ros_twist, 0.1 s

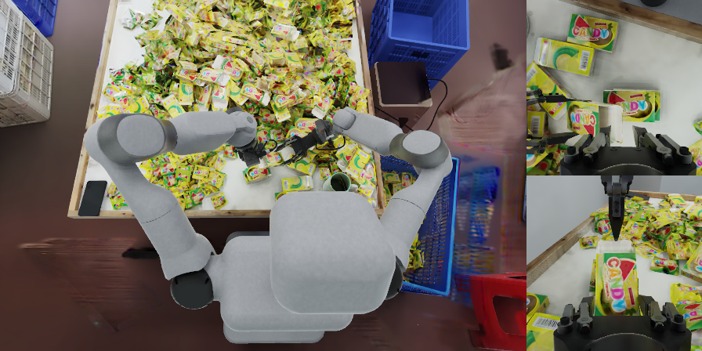R 438 -7 67, -30 82 -49, 94 34 0, 55. L 410 73 125, 5 -15 -99, -33 93 -15, 28. Camera 5 52 1214, 30 0 -95, -1 -100 0

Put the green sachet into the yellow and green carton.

right_twist: {linear: {x: 0.000, y: 0.000, z: 0.000}, angular: {x: 0.00, y: 0.00, z: 0.00}}
right_gripper: {position: 0.015}
left_twist: {linear: {x: 0.005, y: -0.003, z: -0.010}, angular: {x: 0.05, y: 0.04, z: -0.02}}
left_gripper: {position: 0.020}
